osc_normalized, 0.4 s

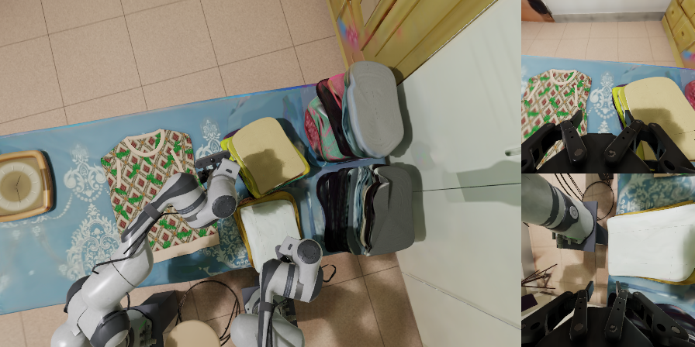R 203 -481 224, -24 -2 -97, 97 10 -24, 50. L 622 -212 284, 49 10 -86, 15 -99 -3, 88. Camera 448 -352 1437, 10 -2 -100, -16 -99 0

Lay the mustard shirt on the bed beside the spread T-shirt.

[0.000, 0.000, 0.000, 0.000, 0.000, 0.000, -0.12, -0.083, -0.378, -0.495, -0.178, 0.031, 0.211, -1.00]
